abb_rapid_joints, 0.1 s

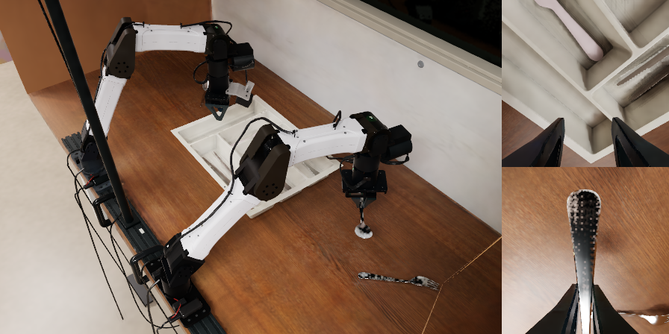R joints -13 136 131 -80 0 -62, 470 -363 109, 8 -2 -100, 74 -67 7, 12. L joints -19 116 107 -79 -2 25, 376 131 132, -1 2 -100, -69 -72 0, 39. Camera -195 -834 987, 41 59 -70, 81 -59 -1
T_ROB_R: MoveAbsJ [-13.3,135.5,130.8,-79.6,-0.2,-61.8], vmax, fine, tool0;
T_ROB_R: g_MoveTo 12.2;
T_ROB_L: MoveAbsJ [-19.3,116.5,107.0,-79.4,-1.7,25.5], vmax, fine, tool0;
T_ROB_L: g_MoveTo 38.9;

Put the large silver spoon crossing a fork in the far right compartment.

T_ROB_R: MoveAbsJ [-8.4,130.8,128.4,-79.2,-1.3,-63.8], vmax, fine, tool0;
T_ROB_R: g_MoveTo 7.8;
T_ROB_L: MoveAbsJ [-13.9,115.3,107.4,-80.1,-1.1,17.9], vmax, fine, tool0;
T_ROB_L: g_MoveTo 39.6;
